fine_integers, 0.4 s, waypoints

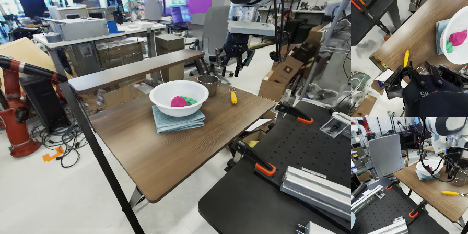R 558 -105 123, -2 12 -99, 64 77 8, 45. Camera 204 454 379, 63 -51 -58, -64 -77 -3
55838,-10546,12269,-10397,-28987,-1679,4533

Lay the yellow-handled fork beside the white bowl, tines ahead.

53328,-13957,10166,-13544,-28351,101,4622
